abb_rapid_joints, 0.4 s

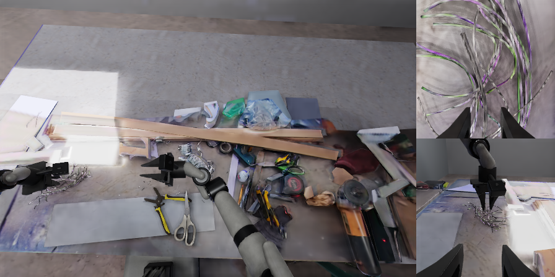R joints -7 64 -39 -104 47 -33 -64, 350 -88 161, 0 100 1, 100 0 0, 29. L joints -46 66 -74 -106 9 41 -39, 349 297 32, 1 0 -100, -96 -29 -1, 23. Camera 235 -278 691, 39 -4 -92, -4 -100 3
T_ROB_R: MoveAbsJ [-7.1,64.2,-38.6,-103.7,46.7,-33.1,-64.0], vmax, fine, tool0;
T_ROB_R: g_MoveTo 28.8;
T_ROB_L: MoveAbsJ [-46.3,66.2,-74.2,-105.9,8.8,41.4,-38.8], vmax, fine, tool0;
T_ROB_L: g_MoveTo 23.4;

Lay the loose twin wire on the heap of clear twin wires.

T_ROB_R: g_MoveTo 29.9;
T_ROB_L: MoveAbsJ [-55.8,73.1,-75.4,-115.1,10.9,44.9,-45.6], vmax, fine, tool0;
T_ROB_L: g_MoveTo 24.3;
